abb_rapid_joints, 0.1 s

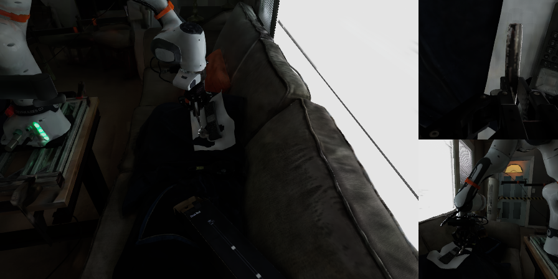R joints 21 28 -19 -126 35 151 57, 549 20 430, 2 14 -99, 99 10 3, 15. Camera 467 -829 1016, 12 75 -65, 99 -16 0
MoveAbsJ [21.3,28.5,-19.1,-126.3,35.3,150.6,56.9], vmax, fine, tool0;
g_MoveTo 14.9;

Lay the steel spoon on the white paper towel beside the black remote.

MoveAbsJ [22.5,30.7,-17.1,-123.1,39.0,148.3,64.5], vmax, fine, tool0;
g_MoveTo 0.2;
